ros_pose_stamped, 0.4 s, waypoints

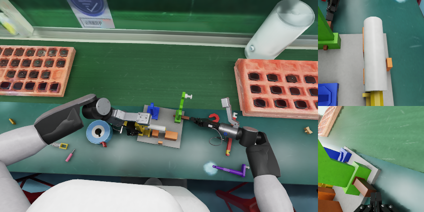R 363 -192 26, 36 82 -44, 35 -55 -75, 0. L 292 62 71, -9 -48 -87, -99 14 2, 20. Camera 142 -32 841, 33 1 -94, 4 -100 0
right_pose: {position: {x: 0.3634, y: -0.1922, z: 0.0260}, orientation: {x: -0.844, y: -0.070, z: -0.254, w: 0.467}}
right_gripper: {position: 0.0000}
left_pose: {position: {x: 0.2920, y: 0.0617, z: 0.0710}, orientation: {x: 0.635, y: -0.730, z: 0.157, w: 0.197}}
left_gripper: {position: 0.0200}

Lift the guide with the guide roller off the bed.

right_pose: {position: {x: 0.3633, y: -0.1922, z: 0.0259}, orientation: {x: -0.844, y: -0.070, z: -0.254, w: 0.467}}
left_pose: {position: {x: 0.2973, y: 0.0815, z: 0.0729}, orientation: {x: 0.642, y: -0.725, z: 0.164, w: 0.187}}
left_gripper: {position: 0.0047}
